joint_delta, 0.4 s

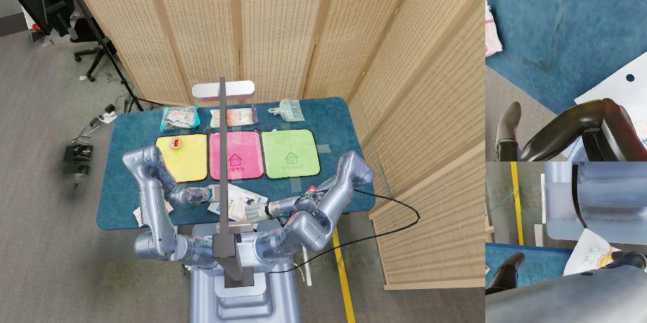R joints 51 -64 0 -129 -81 18 -70, 157 -104 76, -1 -21 -98, 0 98 -21, 104, tips 4 67 145, 4 161 145, -14 84 91, -31 83 84, -45 82 69. L joints -91 -71 17 -122 26 36 74, 260 130 65, -17 47 -87, 30 -82 -50, 102, tips 12 64 141, 20 157 143, 32 81 98, 42 80 77, 56 83 63. Camera -144 -27 1236, 46 -2 -89, -7 -100 -2

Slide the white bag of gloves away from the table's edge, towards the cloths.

L515474503518507512503500
